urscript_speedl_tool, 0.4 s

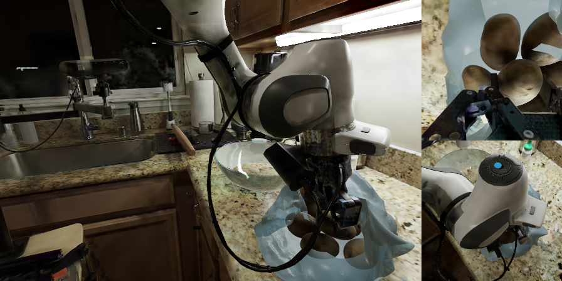R 239 301 363, 21 98 0, -4 0 100, 51. Camera 361, -1 31 95, 100 3 0

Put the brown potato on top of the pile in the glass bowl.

speedl(in_tool([-0.004, 0.001, -0.093, 0.00, 0.00, 0.00]), a=5)
rq_move(222)
